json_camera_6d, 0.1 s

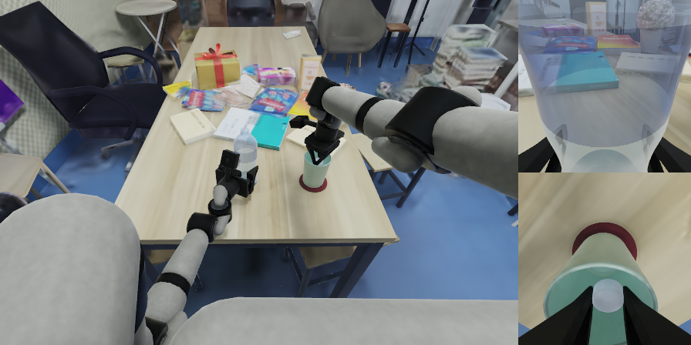R 176 -38 756, -2 67 74, 69 -53 49, 25. L -37 -20 777, 46 -57 68, 89 32 -33, 60. Base. Camera 608, 0 -70 -71
{"right": {"position": [0.176, -0.038, 0.756], "rotation": [-0.721, -0.524, 0.453, 0.693, -0.526, 0.493], "gripper": 0.025}, "left": {"position": [-0.037, -0.020, 0.777], "rotation": [0.034, -0.753, -0.657, 0.888, 0.324, -0.325], "gripper": 0.060}, "base": [0.000, 0.000, 0.000]}

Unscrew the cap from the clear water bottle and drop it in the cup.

{"right": {"position": [0.178, -0.031, 0.761], "rotation": [-0.718, -0.522, 0.461, 0.696, -0.521, 0.494], "gripper": 0.014}, "left": {"position": [-0.035, -0.018, 0.777], "rotation": [0.047, -0.751, -0.659, 0.882, 0.341, -0.326], "gripper": 0.049}, "base": [0.000, 0.000, 0.000]}
